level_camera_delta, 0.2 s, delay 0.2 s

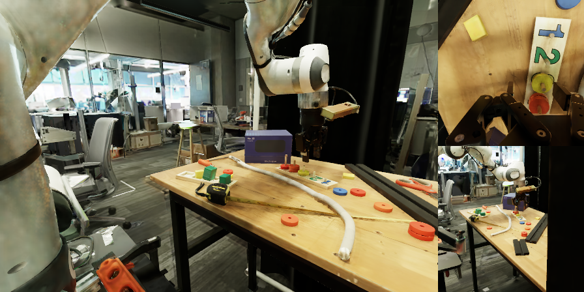R 307 195 703, 8 100 6, -83 10 -55, 54. Camera 267, 0 21 98, 100 2 0

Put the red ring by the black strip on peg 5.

R532495430496481506499
